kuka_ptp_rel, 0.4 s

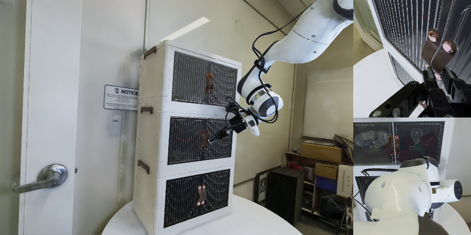R joints 9 25 -26 -111 86 126 61, 702 -35 415, 53 61 -59, 74 -67 -3, 18. Camera 143 555 536, 82 -57 -3, -57 -82 6

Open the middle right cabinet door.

PTP_REL {A1 -0.17, A2 -0.10, A3 0.10, A4 -0.16, A5 -0.14, A6 -0.01, A7 -0.24}
GRIP(0.4)
